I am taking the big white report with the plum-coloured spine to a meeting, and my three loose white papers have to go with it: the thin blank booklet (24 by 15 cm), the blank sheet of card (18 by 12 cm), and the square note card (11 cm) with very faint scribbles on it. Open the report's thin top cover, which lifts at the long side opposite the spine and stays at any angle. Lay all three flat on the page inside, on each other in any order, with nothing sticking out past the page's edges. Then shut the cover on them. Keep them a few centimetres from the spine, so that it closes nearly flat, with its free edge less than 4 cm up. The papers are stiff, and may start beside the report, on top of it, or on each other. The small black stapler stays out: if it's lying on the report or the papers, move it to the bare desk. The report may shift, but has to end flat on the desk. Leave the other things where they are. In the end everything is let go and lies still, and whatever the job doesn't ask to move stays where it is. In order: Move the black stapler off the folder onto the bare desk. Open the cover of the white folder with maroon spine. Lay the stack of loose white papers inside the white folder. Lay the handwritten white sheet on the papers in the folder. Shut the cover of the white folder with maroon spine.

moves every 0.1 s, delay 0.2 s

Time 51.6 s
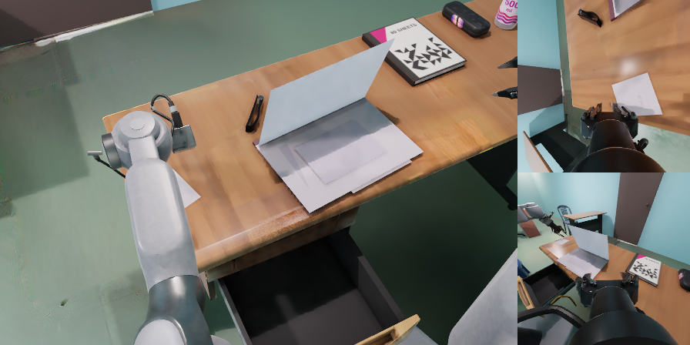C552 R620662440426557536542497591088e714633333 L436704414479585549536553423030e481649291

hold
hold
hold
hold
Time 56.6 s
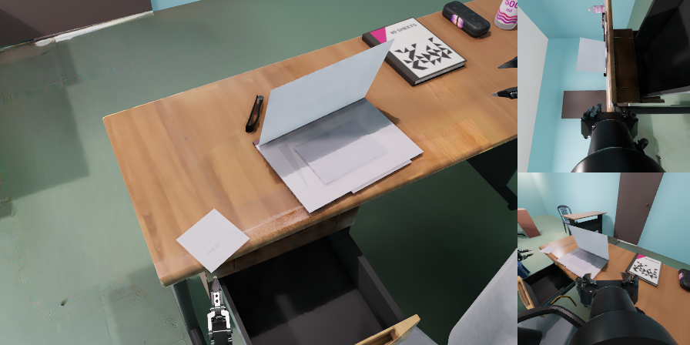C552 R620662440426557536542497591088e714633333 L480706347485500599502600500029e503645208

hold
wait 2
L498502509
L496504515500502500500
L495504516
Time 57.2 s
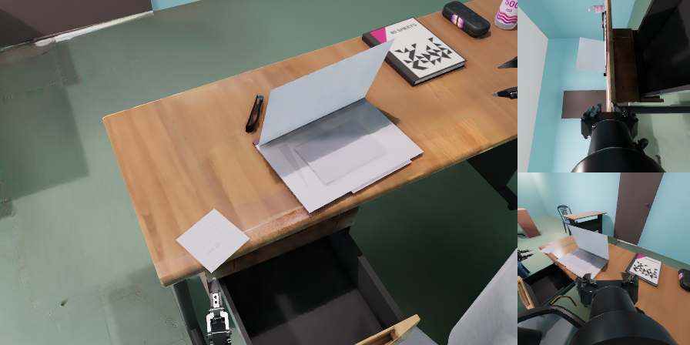C552 R620662440426557536542497591088e714633333 L479706348486500599502600500029e503646209

L495503509
L498502508500501500500
L498502508
L497501509500501500500
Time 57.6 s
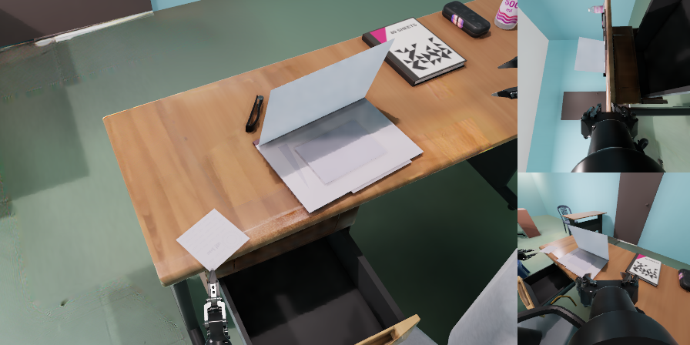C552 R620662440426557536542497591088e714633333 L478707353488500599502600501029e503650211

L499501508
L498501507500501500500
L499502507
L498502507
